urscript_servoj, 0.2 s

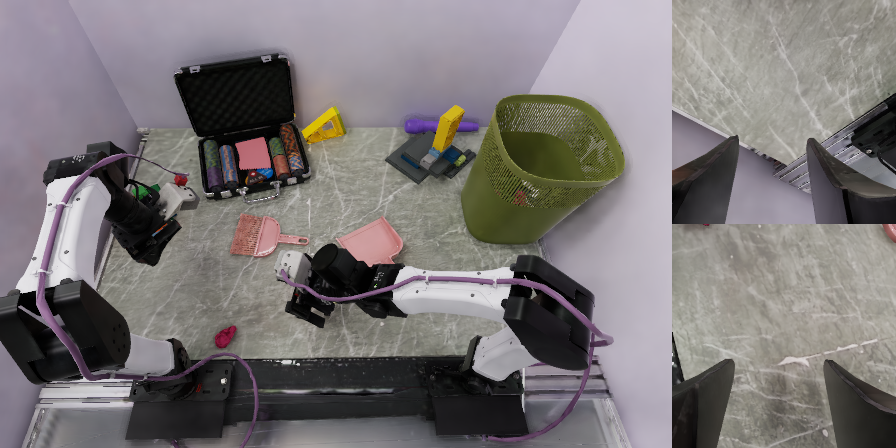R joints 64 89 46 1 -9 -9, 154 57 84, 19 74 -65, 97 -23 2, 70. L joints 14 83 75 -78 8 62, 231 369 170, 11 -13 -99, -75 -66 0, 52. Camera -124 7 858, 52 -3 -86, -2 -100 2
servoj([1.1180, 1.5466, 0.7954, 0.0256, -0.1562, -0.1612]) # right
rq_move(54) # right
servoj([0.2439, 1.4415, 1.3124, -1.3666, 0.1434, 1.0765]) # left
rq_move(106) # left

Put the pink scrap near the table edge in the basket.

servoj([1.1616, 1.6637, 0.9212, 0.0556, -0.2916, -0.2532]) # right
rq_move(51) # right
rq_move(104) # left
